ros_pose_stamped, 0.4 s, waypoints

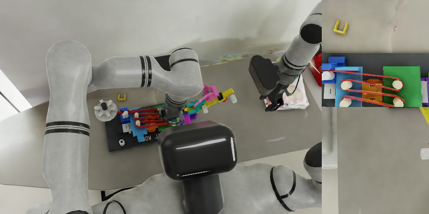R 281 -317 133, 0 -1 -100, 100 2 0, 36. L 297 -18 115, 18 1 -98, 3 -100 -1, 13. Camera -61 85 870, 47 -9 -88, -20 -98 0
right_pose: {position: {x: 0.2815, y: -0.3169, z: 0.1332}, orientation: {x: 0.699, y: 0.715, z: -0.003, w: 0.001}}
right_gripper: {position: 0.0365}
left_pose: {position: {x: 0.2969, y: -0.0178, z: 0.1148}, orientation: {x: -0.996, y: -0.012, z: -0.090, w: 0.006}}
left_gripper: {position: 0.0133}

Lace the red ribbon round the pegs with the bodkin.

right_pose: {position: {x: 0.2813, y: -0.3169, z: 0.1332}, orientation: {x: 0.699, y: 0.715, z: -0.003, w: 0.001}}
right_gripper: {position: 0.0353}
left_pose: {position: {x: 0.2946, y: -0.0271, z: 0.1152}, orientation: {x: -0.996, y: -0.008, z: -0.088, w: 0.001}}
left_gripper: {position: 0.0000}
